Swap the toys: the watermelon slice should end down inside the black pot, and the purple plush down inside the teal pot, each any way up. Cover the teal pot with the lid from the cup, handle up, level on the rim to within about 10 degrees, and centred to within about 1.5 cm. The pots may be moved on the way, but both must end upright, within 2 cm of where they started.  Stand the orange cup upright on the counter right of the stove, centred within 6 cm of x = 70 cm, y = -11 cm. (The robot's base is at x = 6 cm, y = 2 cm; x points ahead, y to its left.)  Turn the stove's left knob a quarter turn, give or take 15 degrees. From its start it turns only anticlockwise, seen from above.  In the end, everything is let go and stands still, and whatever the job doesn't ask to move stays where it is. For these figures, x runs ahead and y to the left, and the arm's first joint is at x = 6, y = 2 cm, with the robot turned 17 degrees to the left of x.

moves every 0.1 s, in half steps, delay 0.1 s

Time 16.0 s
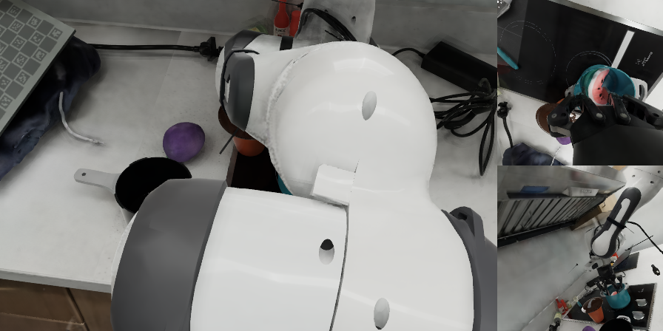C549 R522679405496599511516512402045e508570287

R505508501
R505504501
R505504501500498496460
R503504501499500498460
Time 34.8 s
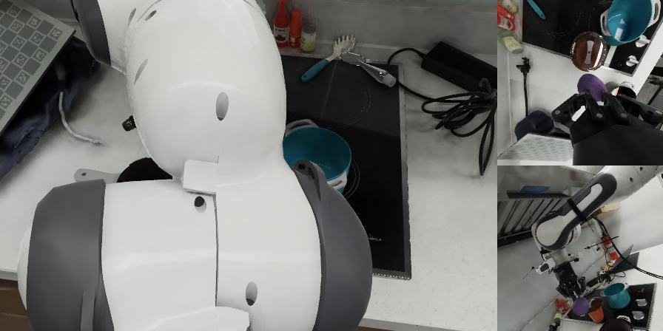C549 R480652418500600500513500401025e492580299

R668492431501504502490
R670490425
R654488427504504500490
R639488432
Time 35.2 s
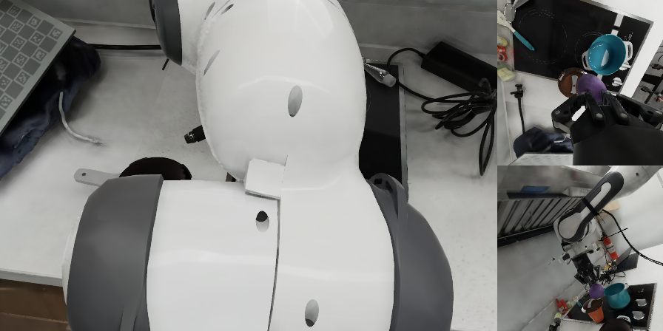C549 R509653409500600498509498400025e501573292

R603488446
R573488459504500500490
R538488478
R513488490505496501490
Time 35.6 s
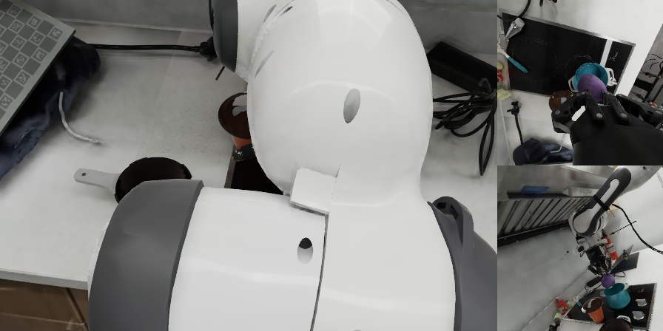C549 R524653402500600497506497400025e505569286

R502486499507496500490
R499486503507496500490
R499484503506496499490
R501484502506496499490
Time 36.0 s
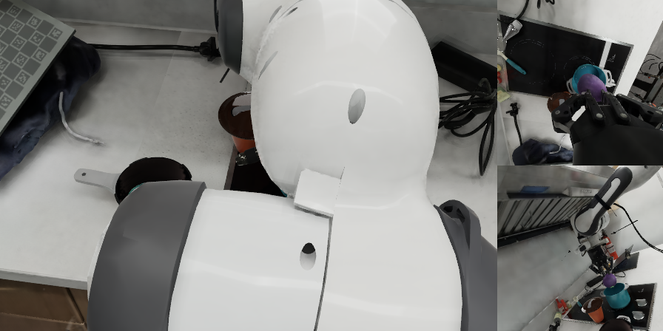C549 R524653401500600498507498400025e505568285

R501486502
R502490499
R502496499
hold
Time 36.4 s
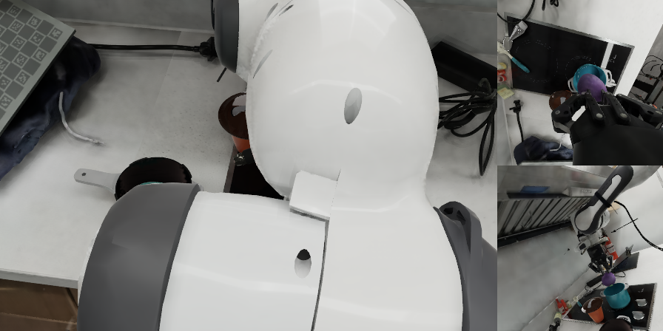C549 R524651401500600500508500400025e505567284

hold
R501504502
hold
hold
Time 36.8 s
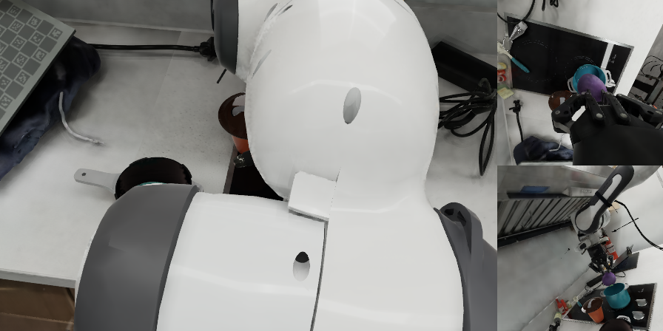C549 R524652401500600500508500400025e505567284

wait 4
R501528506
R501556509
R501586509
R501606506
R502612503
R501610502
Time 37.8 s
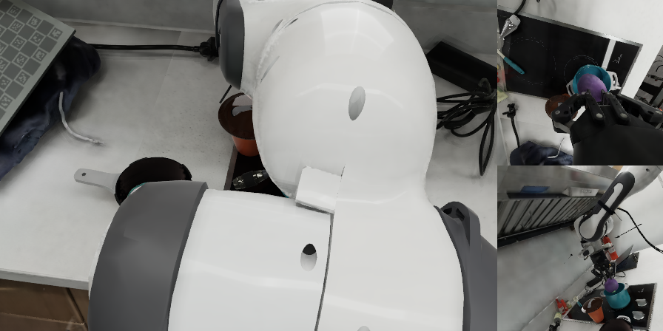C549 R524664402499600500508500400025e506569286

R502592499
R502576499
R502548499
R503524501
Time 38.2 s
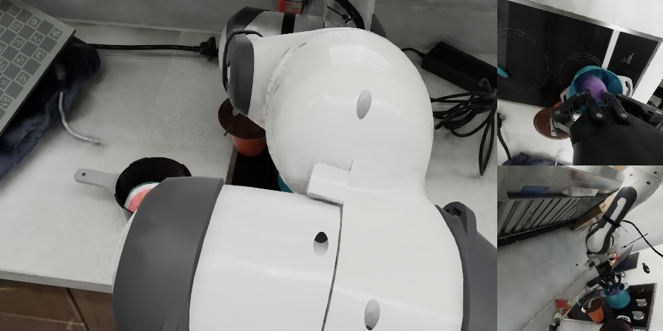C549 R524677402498600500508500400025e507572289

R504508502500500496539
R504502502499500494539
R505502501499500494538
R505502501499500494529
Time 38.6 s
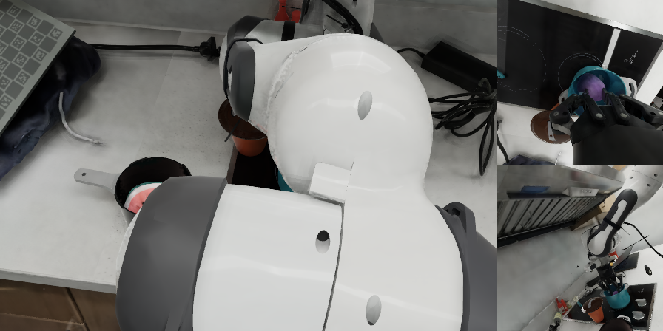C549 R524678402498600500508500400043e508572289

R503502501500500496520
R501502502499502498511
hold
hold
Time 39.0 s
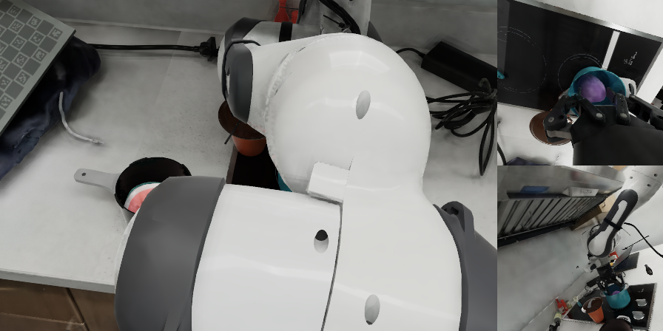C549 R524678402499600500509500400063e507572289

hold
hold
hold
hold
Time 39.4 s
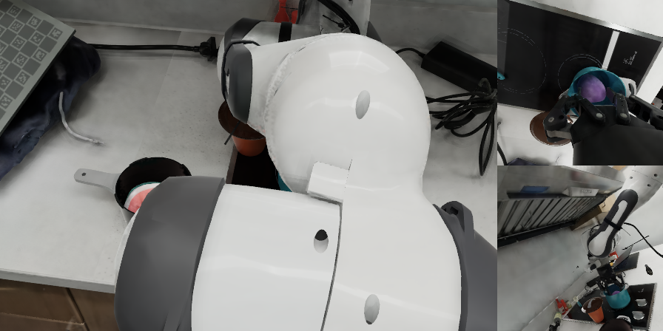C549 R524678402499600500508500400063e507572289

hold
hold
hold
hold
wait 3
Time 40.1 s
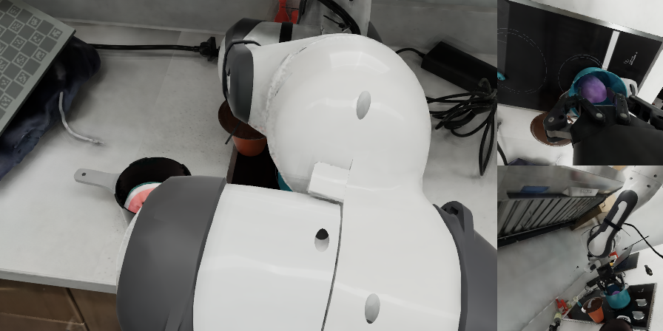C549 R524678402499600500508500400063e507573289

hold
R498476492
R496452486
R496426486
R493404483
R474392499
R455392518498502501500
